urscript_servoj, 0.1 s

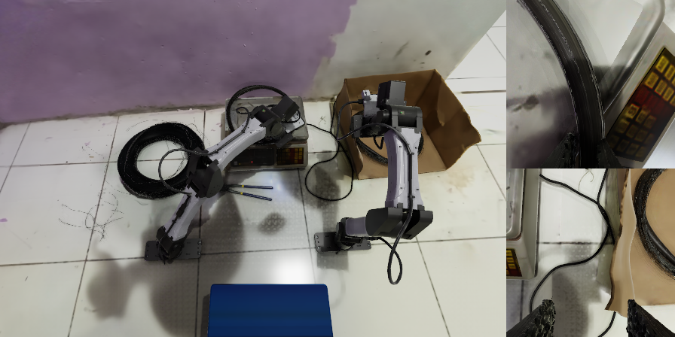R joints -9 77 93 -75 -4 -8, 304 -340 292, 51 -1 -86, 0 -100 1, 46. L joints -49 135 135 -62 -3 13, 378 -111 153, 35 -31 -88, -85 -50 -16, 14. Camera -193 32 992, 46 -2 -89, -5 -100 0
servoj([-0.1526, 1.3500, 1.6182, -1.3071, -0.0682, -0.1365]) # right
rq_move(129) # right
servoj([-0.8633, 2.3543, 2.3540, -1.0831, -0.0551, 0.2303]) # left
rq_move(216) # left

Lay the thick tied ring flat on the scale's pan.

rq_move(131) # right
servoj([-0.8700, 2.3146, 2.2681, -0.9946, -0.0122, 0.2110]) # left
rq_move(255) # left
